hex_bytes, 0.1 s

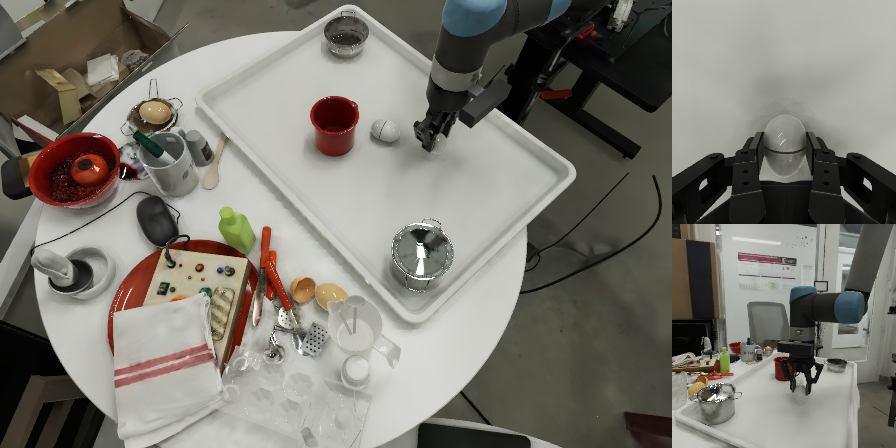R 182 679 530, 1 100 0, -73 1 -68, 36. Camera 739, -1 89 45, 100 1 0

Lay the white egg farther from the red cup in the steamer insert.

7357D77047BE7EB83AFFF
